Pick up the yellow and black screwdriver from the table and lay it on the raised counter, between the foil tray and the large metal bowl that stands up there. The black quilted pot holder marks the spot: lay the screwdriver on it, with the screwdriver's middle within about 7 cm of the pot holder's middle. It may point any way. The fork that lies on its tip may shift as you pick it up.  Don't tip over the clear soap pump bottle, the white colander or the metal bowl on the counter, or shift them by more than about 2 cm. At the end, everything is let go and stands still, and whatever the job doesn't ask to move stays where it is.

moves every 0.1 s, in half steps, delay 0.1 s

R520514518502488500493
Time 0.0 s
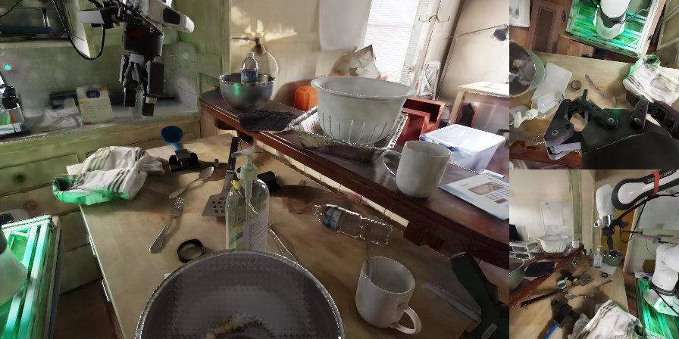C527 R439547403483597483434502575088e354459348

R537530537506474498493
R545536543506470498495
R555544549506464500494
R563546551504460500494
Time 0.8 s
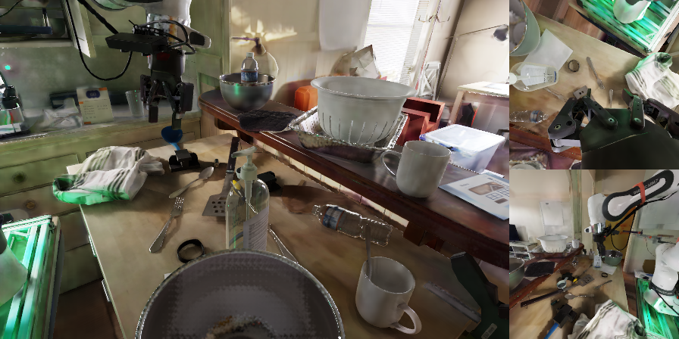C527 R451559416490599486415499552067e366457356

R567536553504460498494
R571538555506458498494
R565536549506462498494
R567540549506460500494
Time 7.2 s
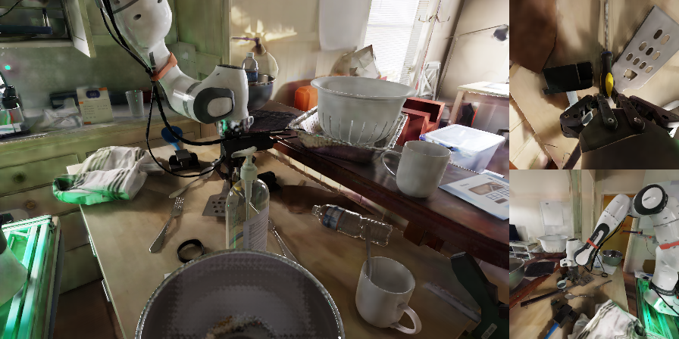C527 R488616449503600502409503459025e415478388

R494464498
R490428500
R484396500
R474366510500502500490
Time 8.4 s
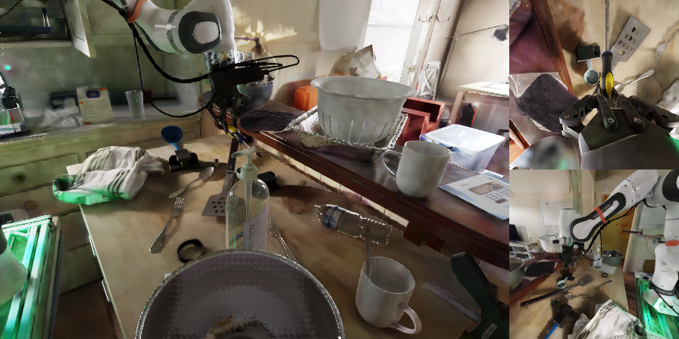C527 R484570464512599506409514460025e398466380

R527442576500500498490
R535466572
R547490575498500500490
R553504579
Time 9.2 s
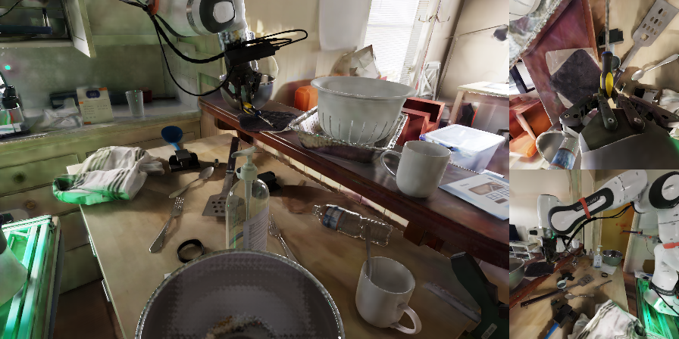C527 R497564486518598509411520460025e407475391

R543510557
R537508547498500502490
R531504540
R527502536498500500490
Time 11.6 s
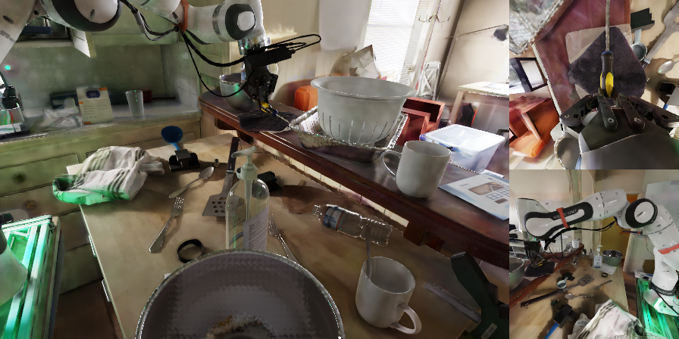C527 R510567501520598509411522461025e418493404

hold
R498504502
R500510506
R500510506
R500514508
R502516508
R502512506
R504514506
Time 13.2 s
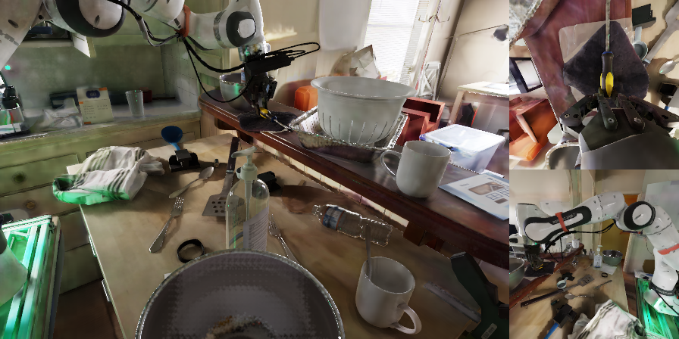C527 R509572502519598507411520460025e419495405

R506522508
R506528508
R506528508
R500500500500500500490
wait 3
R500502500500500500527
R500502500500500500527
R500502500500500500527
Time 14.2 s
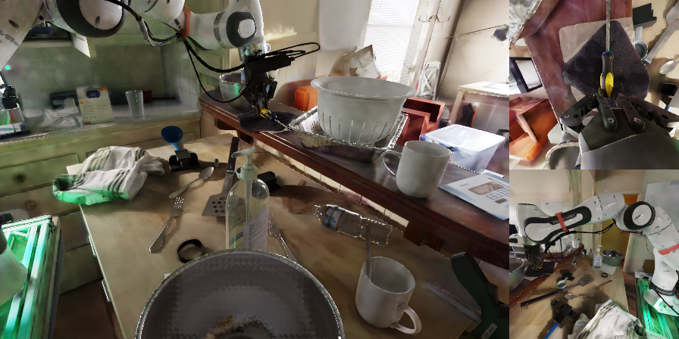C527 R509572502519598508411520460032e419495405

R500502500500500500519
R500502500500500500510
hold
hold
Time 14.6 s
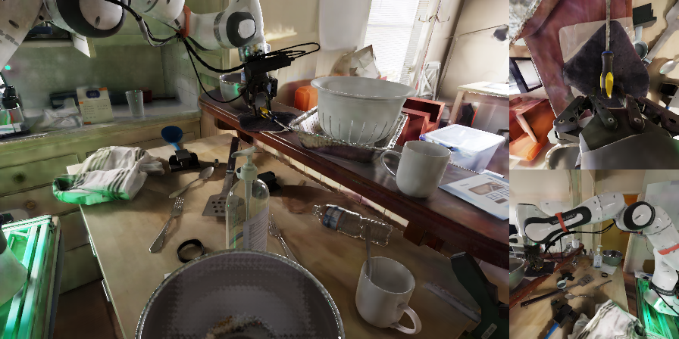C527 R509572502519598508411520460052e419495405

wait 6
R494476498
R490452496
R480410490
R470374484
R462354479
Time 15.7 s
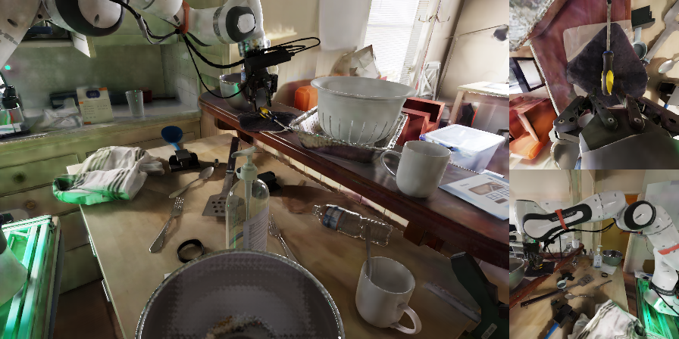C527 R509564502520598508411521460052e418493405

R458350479
R464396483
R474444488
R484484494
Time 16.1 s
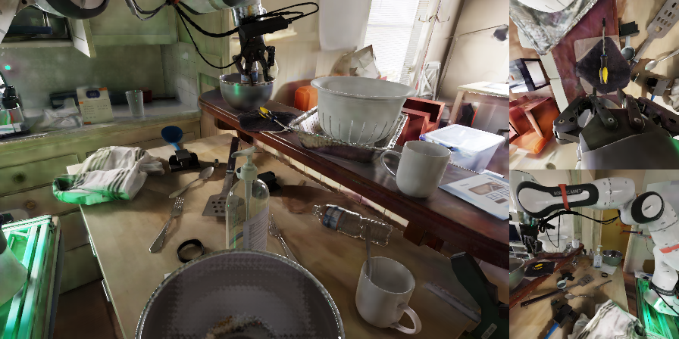C527 R505545500521598508411522461052e414487403

R490504496
R490508496
R490506498
R492504498
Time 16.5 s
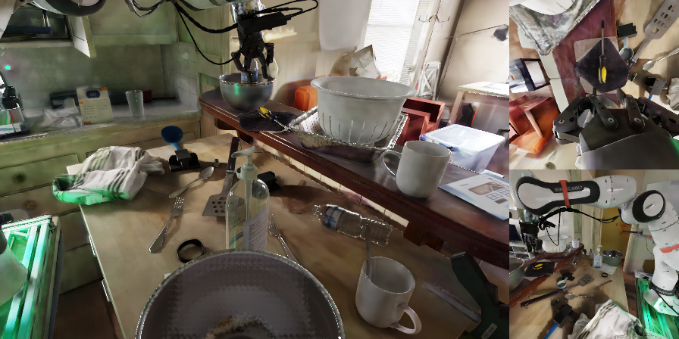C527 R504545500520598507411521460052e414487402

R494502498
R496500496
R498498496
R500498496
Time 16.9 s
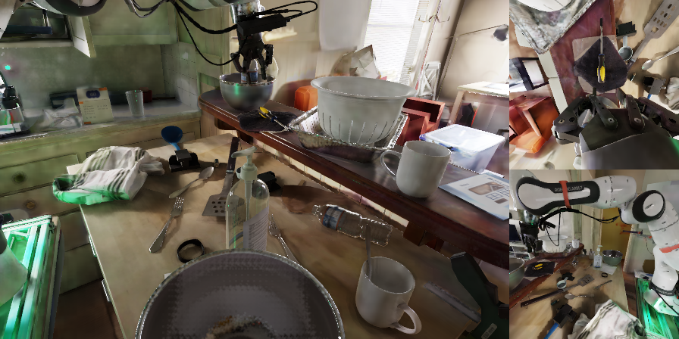C527 R504546500519598508411520460052e414487402

R498496496
R498496498
R498496498
R498496498
R498498498
hold
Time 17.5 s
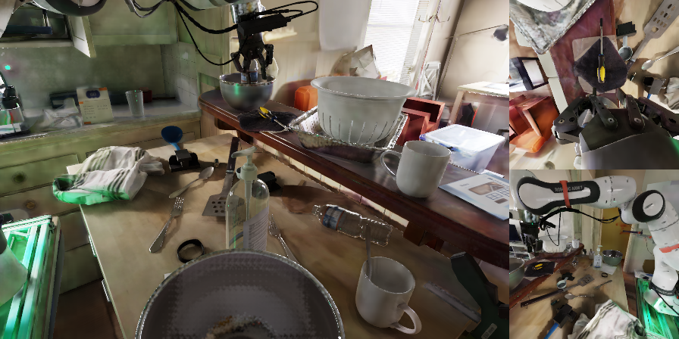C527 R504546500519598508411520460052e414486402

hold
hold
hold
hold
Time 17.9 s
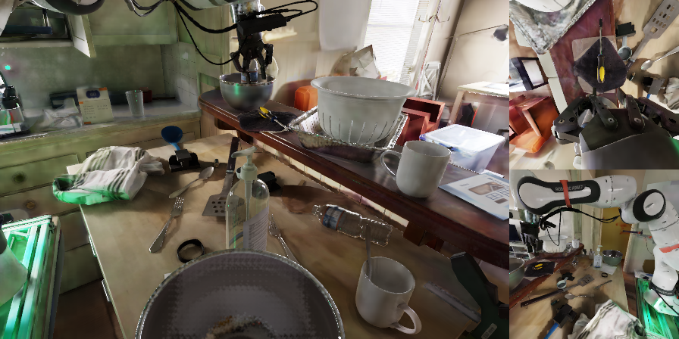C527 R503546499519598508411520460052e414486402

hold
hold
hold
hold
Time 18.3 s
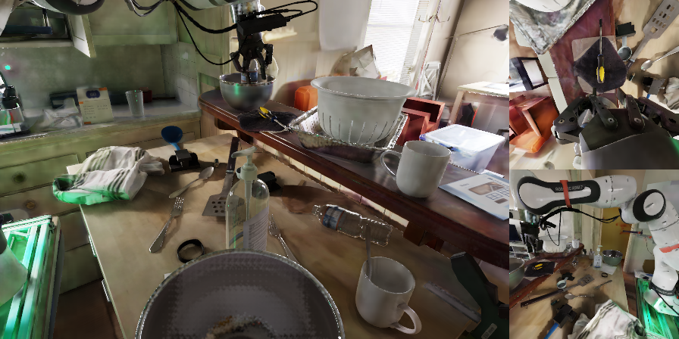C527 R503546499519598508411520460052e414486402

hold
hold
hold
hold
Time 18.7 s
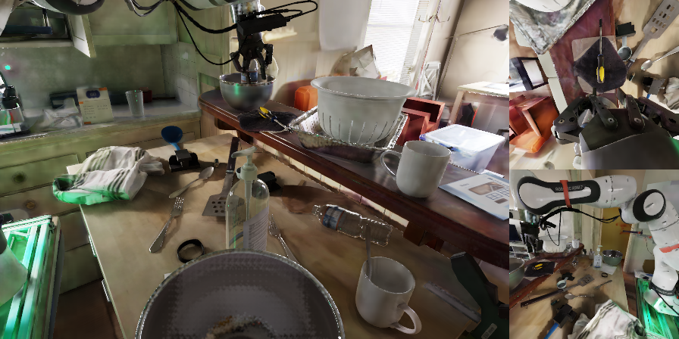C527 R503546499519598508411520460052e414486402

hold
hold
hold
hold
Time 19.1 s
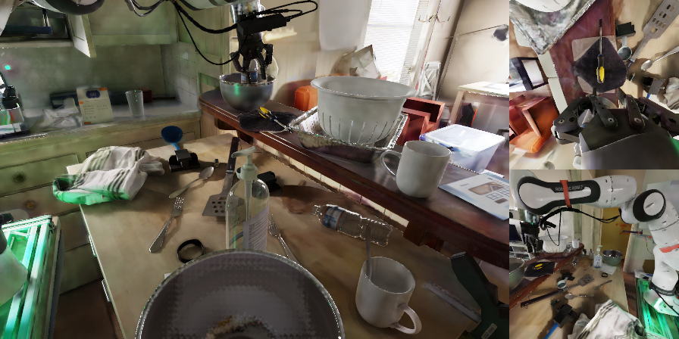C527 R503546499519598508411520460052e414486402

done
